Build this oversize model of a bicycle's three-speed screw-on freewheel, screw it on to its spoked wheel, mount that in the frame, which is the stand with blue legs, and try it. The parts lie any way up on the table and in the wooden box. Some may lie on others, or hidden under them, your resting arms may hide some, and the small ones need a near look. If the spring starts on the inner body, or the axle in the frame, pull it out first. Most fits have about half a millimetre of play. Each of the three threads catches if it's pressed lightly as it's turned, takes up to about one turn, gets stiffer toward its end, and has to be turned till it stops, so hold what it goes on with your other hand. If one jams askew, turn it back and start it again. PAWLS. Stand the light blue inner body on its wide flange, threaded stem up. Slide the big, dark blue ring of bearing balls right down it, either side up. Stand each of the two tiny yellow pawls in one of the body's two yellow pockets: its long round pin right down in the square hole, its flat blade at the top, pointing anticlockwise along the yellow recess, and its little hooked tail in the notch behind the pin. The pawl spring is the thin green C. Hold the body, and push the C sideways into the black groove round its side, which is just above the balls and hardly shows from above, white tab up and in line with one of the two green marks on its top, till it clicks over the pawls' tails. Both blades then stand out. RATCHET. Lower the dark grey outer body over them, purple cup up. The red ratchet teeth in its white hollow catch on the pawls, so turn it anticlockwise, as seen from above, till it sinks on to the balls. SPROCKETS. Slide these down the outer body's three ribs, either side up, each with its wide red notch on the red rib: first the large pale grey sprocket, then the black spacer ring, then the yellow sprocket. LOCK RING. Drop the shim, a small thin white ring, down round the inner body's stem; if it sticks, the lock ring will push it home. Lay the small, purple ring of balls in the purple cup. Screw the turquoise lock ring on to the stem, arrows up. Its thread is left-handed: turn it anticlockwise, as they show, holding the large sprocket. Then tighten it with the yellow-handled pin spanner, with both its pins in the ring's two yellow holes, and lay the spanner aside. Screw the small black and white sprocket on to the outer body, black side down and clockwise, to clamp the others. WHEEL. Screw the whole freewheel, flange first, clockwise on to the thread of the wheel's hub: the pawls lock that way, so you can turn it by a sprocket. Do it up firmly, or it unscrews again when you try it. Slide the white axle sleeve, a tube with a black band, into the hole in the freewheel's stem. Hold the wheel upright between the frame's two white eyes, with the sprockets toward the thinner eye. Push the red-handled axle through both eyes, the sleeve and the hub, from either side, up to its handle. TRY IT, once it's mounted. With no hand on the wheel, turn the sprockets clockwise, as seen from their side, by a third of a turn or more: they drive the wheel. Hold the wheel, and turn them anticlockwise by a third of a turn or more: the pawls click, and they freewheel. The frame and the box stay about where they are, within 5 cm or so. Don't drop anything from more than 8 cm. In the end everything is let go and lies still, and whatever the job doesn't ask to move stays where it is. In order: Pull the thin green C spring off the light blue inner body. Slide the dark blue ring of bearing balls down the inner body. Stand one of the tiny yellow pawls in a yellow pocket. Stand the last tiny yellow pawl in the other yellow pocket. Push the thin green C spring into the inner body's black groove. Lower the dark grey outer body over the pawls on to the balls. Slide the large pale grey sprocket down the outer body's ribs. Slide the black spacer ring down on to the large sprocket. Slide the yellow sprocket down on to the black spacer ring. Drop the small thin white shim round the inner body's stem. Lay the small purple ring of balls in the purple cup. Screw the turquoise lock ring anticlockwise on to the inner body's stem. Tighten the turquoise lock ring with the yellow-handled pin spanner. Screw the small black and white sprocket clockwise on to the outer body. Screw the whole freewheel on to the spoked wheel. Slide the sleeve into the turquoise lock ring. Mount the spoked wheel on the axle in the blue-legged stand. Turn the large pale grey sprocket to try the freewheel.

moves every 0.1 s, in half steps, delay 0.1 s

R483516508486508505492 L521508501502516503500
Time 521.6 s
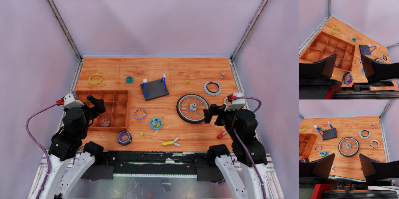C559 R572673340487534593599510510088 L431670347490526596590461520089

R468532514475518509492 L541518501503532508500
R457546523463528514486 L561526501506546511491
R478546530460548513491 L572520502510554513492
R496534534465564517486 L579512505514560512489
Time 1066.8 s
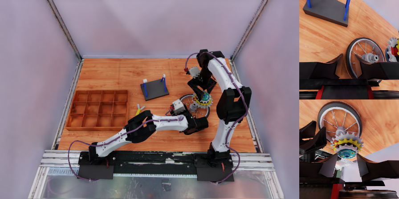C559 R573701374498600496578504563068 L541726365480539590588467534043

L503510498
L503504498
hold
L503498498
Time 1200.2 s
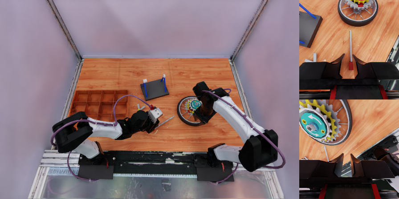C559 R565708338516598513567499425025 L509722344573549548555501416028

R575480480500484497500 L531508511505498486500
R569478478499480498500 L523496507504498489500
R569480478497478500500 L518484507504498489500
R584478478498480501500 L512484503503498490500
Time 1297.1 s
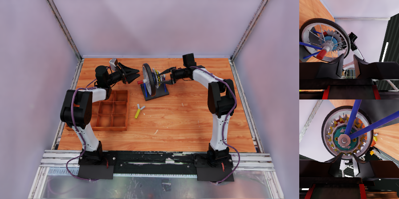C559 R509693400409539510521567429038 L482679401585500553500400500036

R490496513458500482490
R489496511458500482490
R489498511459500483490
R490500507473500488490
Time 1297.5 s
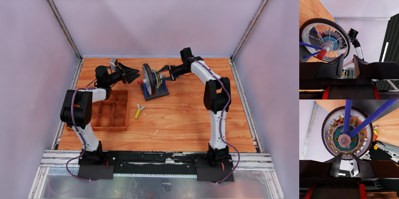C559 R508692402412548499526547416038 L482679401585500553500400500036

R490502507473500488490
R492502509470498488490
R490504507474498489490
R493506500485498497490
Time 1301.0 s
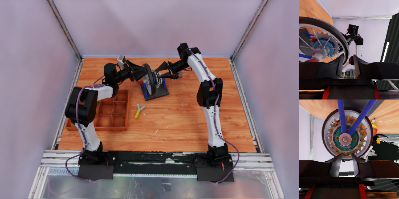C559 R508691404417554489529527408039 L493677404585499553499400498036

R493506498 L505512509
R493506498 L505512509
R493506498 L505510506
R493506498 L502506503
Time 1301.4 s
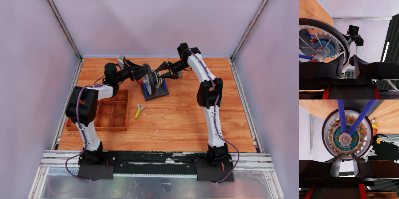C559 R508691404417554489529527408039 L494678405585499553500400499036

R493506498
R493506498
R493508498 L500498500500498500465
R493506498 L500500500500498500465
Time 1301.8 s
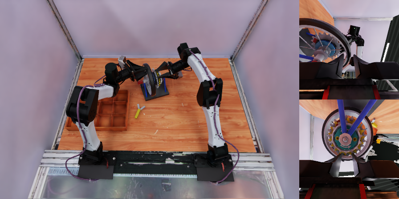C559 R508691404417554489529527408039 L494679405585500553500400500030

R493508498 L500500500500498500477
R493508498 L499500498500500500484
R493506498 L499500498500500500484
R493506498 L499500498500500500484
R493506498
R493506498
R493508498
R493506498
R494506499
R494506499
R493506498
R493506498
R497508492514498505490
R497510487529498511490
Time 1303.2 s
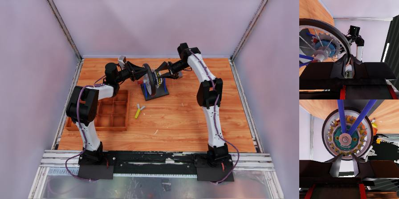C559 R508691404416554489529527408039 L494679405585500553500400500018

R498512484544498514490
R498514484551498514490
R498516484552498515490
R497518487552498515490
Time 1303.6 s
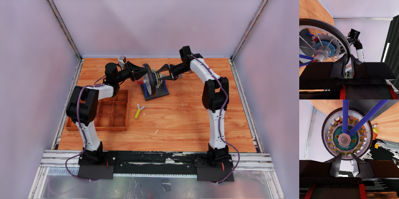C559 R508692402413550500526546415039 L494679405585500553500400500018

R497518487553498517490
R497520487553498517490
R496520488555498519490
R497520490555498519490
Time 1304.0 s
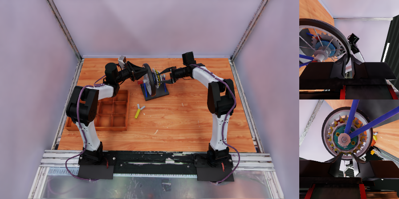C559 R509693399409541511522567429039 L494679405585500553500400500018

R495522491556498517490
R494522492556500517490
R495522494558500516490
R494522495557502515490
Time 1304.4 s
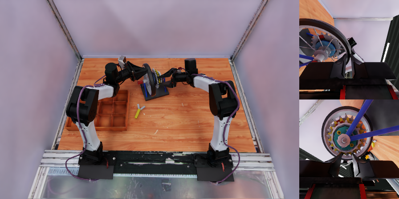C559 R510696398406528519515585449039 L494679405585500553500400500018

R493516498541502511490
R493516500543506510490
R493518500545510509490
R494516502539510508490
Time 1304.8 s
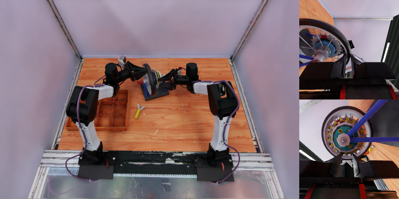C559 R510698396405518524509594467039 L494679405585500553500400500018

R492516503540508510490
R492516503544506511490
R491514505539506511490
R492510506528506506490
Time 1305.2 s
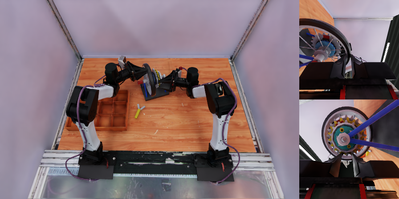C559 R510700396404508527504599484039 L494679405585500553500400500018

R492506506515508503490
R492502506510508500490
R492502506507508500490
R492502506507508500490
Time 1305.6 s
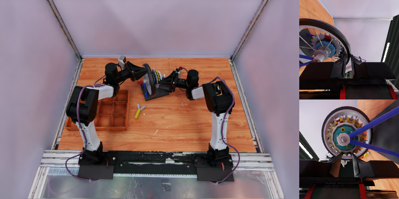C559 R510701396404504527502600491039 L494679405585500553500400500018

R492502506507508500490
R492502506507508500490
R492502506507508500490
R494502505504506499490
R497502502503504500490
R497500500502502499490
R500500497500500500490
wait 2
R500500497500500500507
R502500496
R502500496500500500514
R504500495
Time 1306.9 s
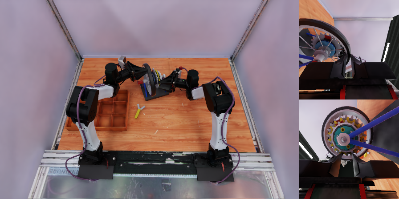C559 R510701396404504527502600491040 L494679405585500553500400500018

R505500494
R507500492500498500493
R510500490
R514500489
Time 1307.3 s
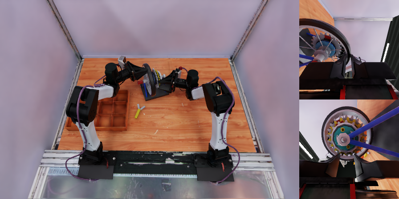C559 R510701396404504527502600491047 L494679405584500554500400500018

R523500485503502500525
R530500480504504499525
R539496478506506501537
R542484483511508501520
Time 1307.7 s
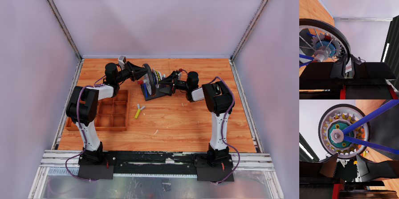C559 R511704393404506527503599488070 L494679405584500554500400500018

R537462492503506498514
R533446500492504493500
R528438504480500490500
R524444505470500488500
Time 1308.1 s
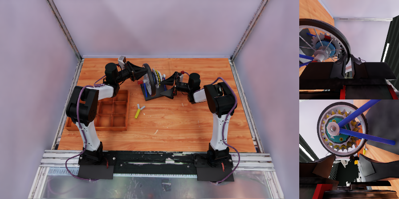C559 R513703391405509529504599484087 L494679405584500554500400500018

R520456507462498486500
R521468504456498486500
R520472503453496485500
R520472500452496487500
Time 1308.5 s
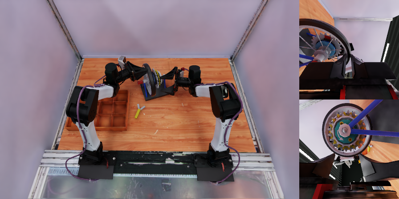C559 R513697394405519526510594469087 L494679405584500554500400500018

R520466500452496487500
R519464498452498487500
R519466498452498487500
R519472498450500488500
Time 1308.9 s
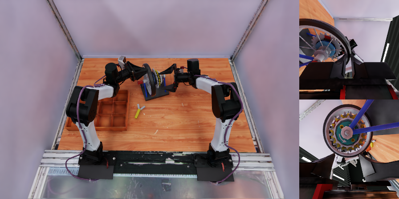C559 R512693396407530520517585451087 L494679405584500554500400500018

R519482498447500487500
R517494499443500485500
R516504501441500485500
R516502501441500485500
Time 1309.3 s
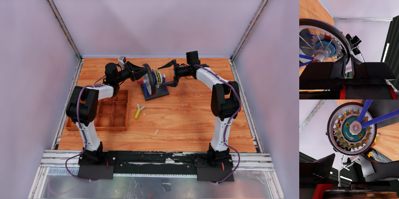C559 R512687399409539514522574436087 L494679405584500554500400500018

R516498498441500485500
R515496496442500487500
R514496492443500488500
R511498489447498490500
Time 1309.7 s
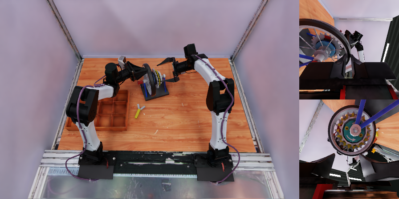C559 R512686403413548506526557422087 L494679405584500554500400500018

R512498486450498491500
R512498483461498495500
R513498475470500498500
R512498473478500501500
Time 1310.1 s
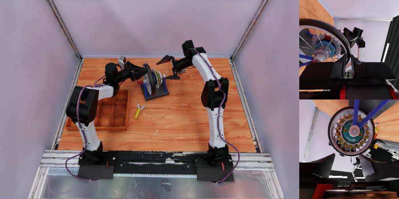C559 R512686405415553498529543414087 L494679405584500554500400500018

R511492479485500504500
R511490481488500504500
R509486483488500504500
R509486485491500505500
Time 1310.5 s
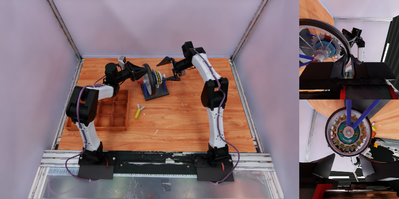C559 R512688404416554496529538412087 L494679405584500554500400500018

R508482491494500505500
R506482495498500507500
R505480496500500507500
R502482499502498506500
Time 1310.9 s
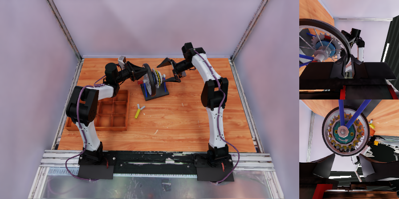C559 R512688402416554493530534411087 L494679405584500554500400500018

R503484500
R502484503
R502486506506500501500
R501490504
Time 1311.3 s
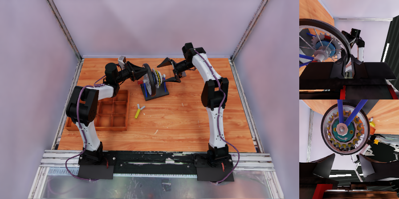C559 R513686401415552492530534411087 L494679405584500554500400500018

R500496503
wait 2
R492512506499502498500
R484522512496502498500
R484524512
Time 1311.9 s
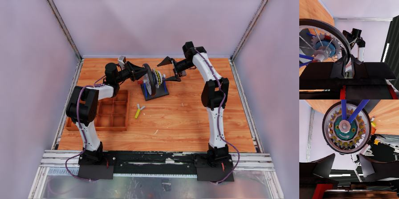C559 R513685402415552493529535411087 L494679405584500554500400500018

R481530515
R477540513
R473546511493502498500
R475548507493500498500
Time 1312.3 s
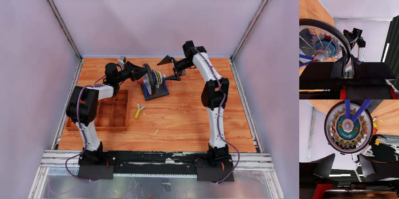C559 R512684403415552495528537411087 L494679405584500554500400500018

R474552505492500496500
R472554504492500496500
R472558504492500496500
R471560502489500496500
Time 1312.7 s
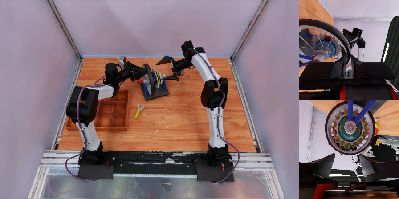C559 R511685404414551495528538412087 L494679405584500554500400500018

R475552504492500496500
R480546503492500496500
R484548502491500495460
R486548501491500495460
